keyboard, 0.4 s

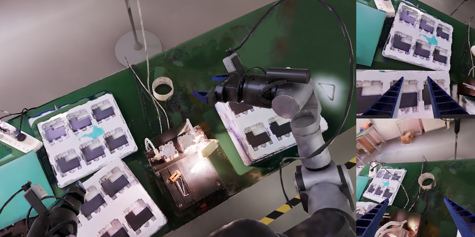R 84 734 391, -76 49 43, 62 36 69, 103. L -323 811 75, -21 75 63, 73 -31 62, 46. Camera 997, 0 94 35, 100 0 0

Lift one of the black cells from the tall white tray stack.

R> a15 r32 s38 k9 q2 j9 L> a6 f7 s18 k4 q12 l11 x1
